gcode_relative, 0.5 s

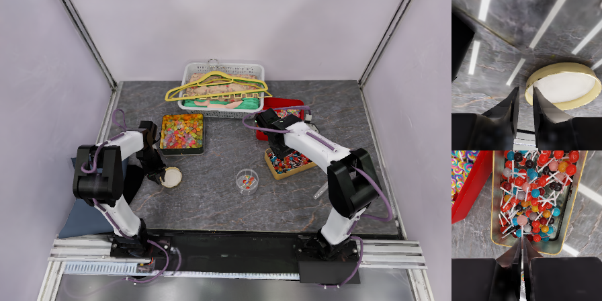R 320 -174 107, 37 -36 -86, -85 -50 -15, 1. L 250 281 19, 0 0 -100, 45 -89 -1, 15. Camera -182 -24 989, 50 5 -87, 3 -100 -4

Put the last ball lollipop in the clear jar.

T1 G91 G1 X-31.6 Y47.3 Z8.9 A0.6 B0.8 C11.6 S0.0
